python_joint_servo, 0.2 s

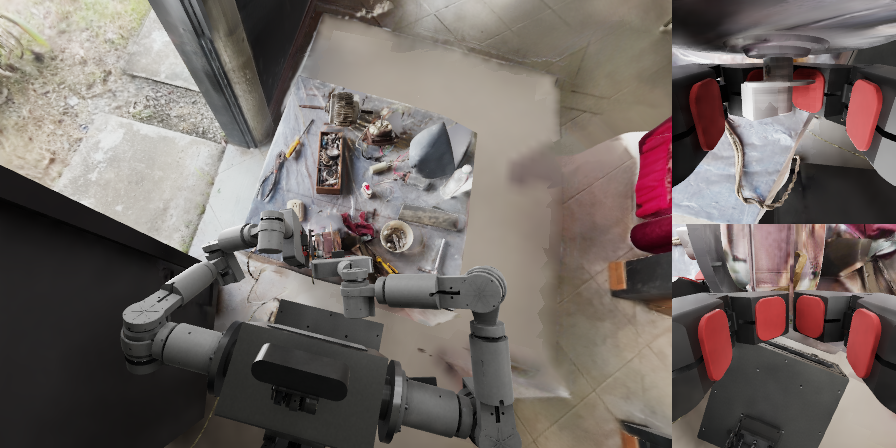R joints 16 107 152 90 90 -52 -90, 344 29 132, 22 18 -96, 32 -94 -10, 2. L joints -128 -96 148 -105 -36 121 -7, 373 153 48, 2 -10 -99, -95 -30 1, 1. Camera 128 -36 1303, 30 7 -95, 23 -97 0
right.servo_j([0.279, 1.866, 2.659, 1.576, 1.565, -0.900, -1.574])
right.gripper.move(0.002)
left.servo_j([-2.239, -1.683, 2.577, -1.841, -0.633, 2.112, -0.124])
left.gripper.move(0.001)

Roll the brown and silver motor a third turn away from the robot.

right.servo_j([0.307, 1.869, 2.654, 1.576, 1.597, -0.890, -1.584])
right.gripper.move(0.000)
left.servo_j([-2.240, -1.680, 2.589, -1.848, -0.639, 2.110, -0.142])
left.gripper.move(0.000)
